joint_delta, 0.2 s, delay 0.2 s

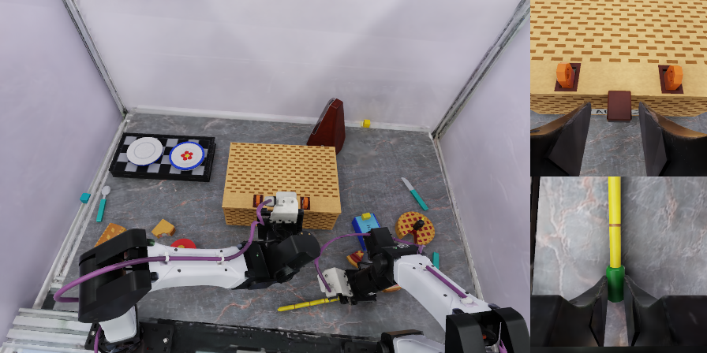R joints 11 74 29 -48 -32 -94, 141 -214 19, -14 51 -85, 97 26 0, 18. L joints -68 103 63 2 -66 -37, 290 -28 156, 96 4 -26, 5 -100 3, 51. Camera -83 -12 884, 55 3 -83, 8 -100 2

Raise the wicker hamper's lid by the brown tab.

R503498491507503503482 L499525501519501514499
